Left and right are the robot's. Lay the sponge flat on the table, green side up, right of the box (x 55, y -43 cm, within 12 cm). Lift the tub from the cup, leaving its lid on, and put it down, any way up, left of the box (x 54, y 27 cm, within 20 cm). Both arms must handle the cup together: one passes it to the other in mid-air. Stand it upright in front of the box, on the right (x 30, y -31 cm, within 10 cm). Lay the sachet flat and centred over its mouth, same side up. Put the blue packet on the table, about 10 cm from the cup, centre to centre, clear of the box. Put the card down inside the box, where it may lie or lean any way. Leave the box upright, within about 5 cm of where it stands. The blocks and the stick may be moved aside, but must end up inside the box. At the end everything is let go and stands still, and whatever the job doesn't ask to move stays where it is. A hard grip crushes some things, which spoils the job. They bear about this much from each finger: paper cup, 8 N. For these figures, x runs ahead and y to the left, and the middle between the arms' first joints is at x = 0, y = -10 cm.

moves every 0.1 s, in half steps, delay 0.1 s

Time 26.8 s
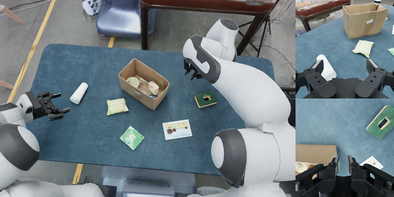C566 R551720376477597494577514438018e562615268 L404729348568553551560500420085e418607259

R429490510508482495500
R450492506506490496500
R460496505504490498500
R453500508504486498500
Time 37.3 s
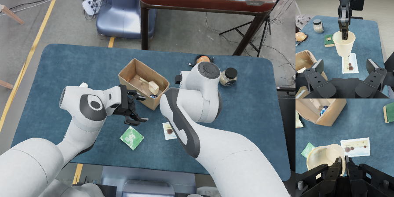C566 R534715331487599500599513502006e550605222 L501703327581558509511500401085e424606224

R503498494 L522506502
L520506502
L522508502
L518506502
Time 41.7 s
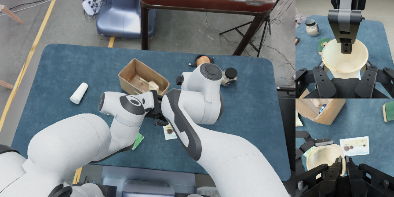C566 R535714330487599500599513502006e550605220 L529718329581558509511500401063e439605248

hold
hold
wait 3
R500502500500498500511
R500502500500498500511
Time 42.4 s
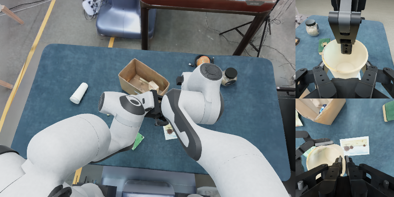C566 R535714330487599500599513502008e550605220 L529718329581558509512500401063e439605248

R500500502500500500507
R500496504
hold
hold
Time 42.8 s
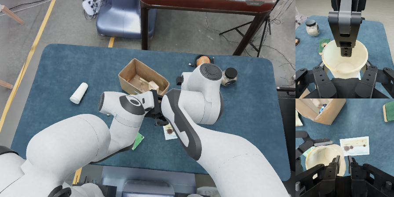C566 R535714330487599500599513502017e550605220 L529717329581558510512500401063e439605248

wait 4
R502480500
R506462499
R508446499
R508448499
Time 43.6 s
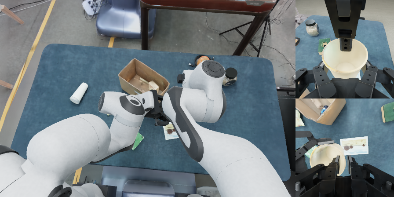C566 R536709330487599500599513502017e550605218 L529717329581558509511500401063e439605248

R506450499
R508446499
R506464497
R502488500
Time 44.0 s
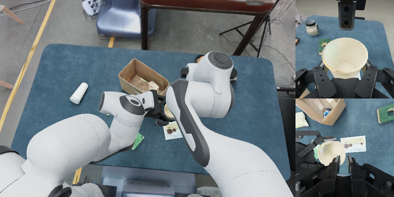C566 R537698330487599500599513503017e550605214 L529717329581558509511500401063e439605248

R500508500
R498506502
hold
hold
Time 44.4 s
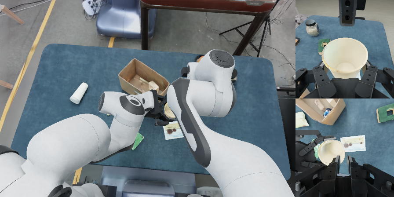C566 R537698330487599500599513502017e550606214 L529717329581558509511500401063e439605248

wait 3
L517510485
L532518471
L547528458500500498500
L549530458
L541526466
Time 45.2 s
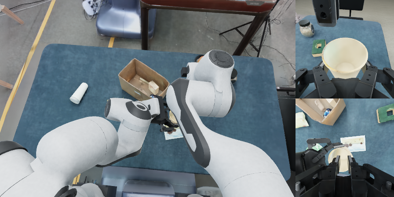C566 R537698330487599500599513502017e550606214 L536721323582557508511499401063e442605249

L543526464
L545524462
L543526462502498500500
R493506511500506500483 L541530464
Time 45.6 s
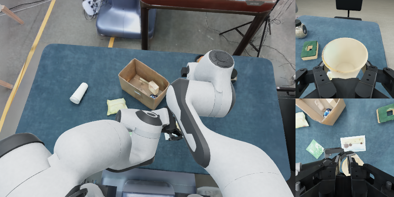C566 R537698330487599500599513502017e550605214 L545727315582556509511499401063e447606253

R484510521498512498483 L541532466502498498500
R478514526498512498487 L539534465
R473516536498518496500 L535540469
R470518545499524494500 L532546473
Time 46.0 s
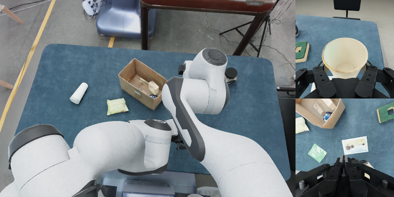C566 R534700334488599500599512493002e550605219 L553734307583555509511500401063e454609257

R464520545497522494500 L532550473
R464522547498522496500 L524558478
R470520547498524496499 L517560488
R468520547497524494499 L511566491
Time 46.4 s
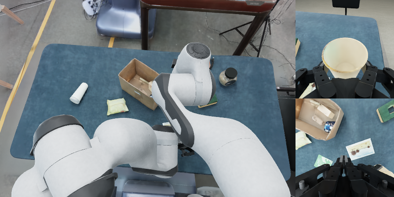C566 R527705342491600501597509476002e549604229 L559745302583556509511500401063e461613264

R462524547497526494499 L511560493
R460524554499528494499 L510550495
R466520545499522494499 L506536496
R471518541497520494499 L504526496
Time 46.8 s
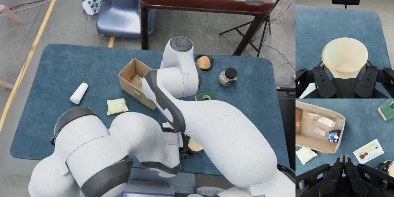C566 R519710352495600501591505458002e550606242 L560757301583555510512500401063e468619271

R475514536498520496499 L500514498
R475514532498516496499 L500510500
R480512526498512496499 L500510500
R488508519498510496499 L500508500
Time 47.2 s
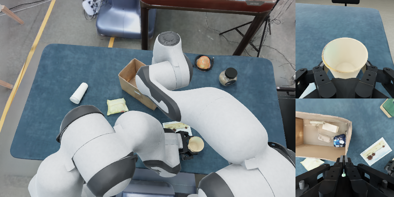C566 R514713359498600501584502446002e550608251 L561760301583555510512500401063e470621273

R489506517498508498499 L500508498
R489508515500506498499 L500508498
R491506513500506498499 L500510498
R491506513500506498499 L500510500
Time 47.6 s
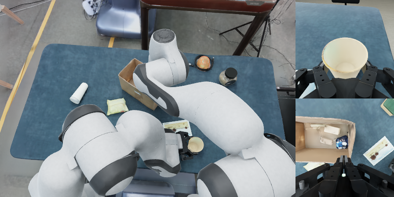C566 R511714362499600500581501441002e550609256 L561761300583555510512500401063e471622273

R491506513498506498499 L500508500
R493506513498506498499 L500508500
R495504508 L500506500
R498502504 L500504500
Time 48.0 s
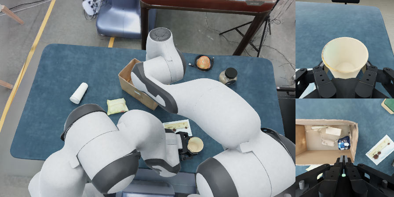C566 R510715364500600500578500438002e550610259 L561763301583555510512500401063e472623274

hold
L500500498500500500522
L500500498500500500522
L500500498500500500519
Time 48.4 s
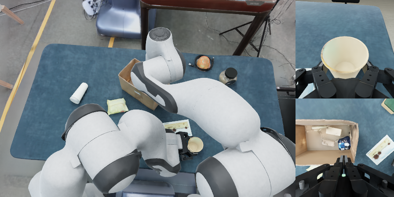C566 R510715364500600500578500438002e550610259 L561763301583555510512500401070e472624274

L500500498500500500510
hold
hold
hold
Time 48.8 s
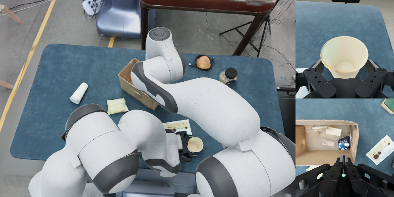C566 R510715364500600500578500438002e550611259 L561763300583555510512500401085e472623274

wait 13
L478486498
L457472496
L441458495
L441456493
L465474495
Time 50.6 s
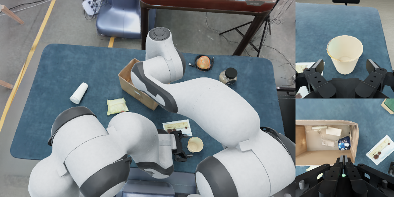C566 R510715364500600500578500438002e550611260 L552757300583556510512501401085e466618270

R496504504498500496499 L467472495
R493508507493500493499 L461464495
R487510511491500489499 L443450493
R493504509496502494499 L461466493
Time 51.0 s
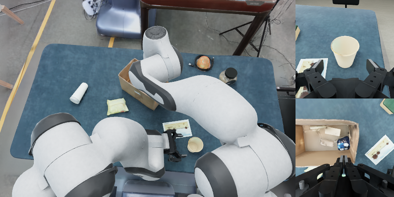C566 R509717365504600496578495438002e550612263 L544750299583555510512500401085e459612264

R487510513491502487499 L469474493
R479518516482500477499 L466470497
R466528527475500470499 L468472499
R467526533478500472499 L486486497
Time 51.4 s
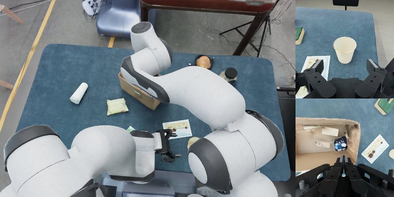C566 R505720367516598487576479439002e547619273 L536743298583555510512500401085e451608256

R482518526478500472499 L504508498
R482518520478500472499 L504506504
R487536513480500476499
R493550511484500481499
